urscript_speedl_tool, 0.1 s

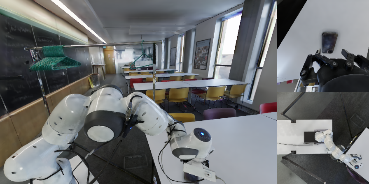R 310 641 519, 13 94 32, -92 0 39, 87. Camera 721, -1 29 96, 100 3 0

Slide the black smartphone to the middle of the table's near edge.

speedl(in_tool([-0.008, 0.002, 0.082, 0.00, 0.00, 0.00]), a=5)
rq_move(0)
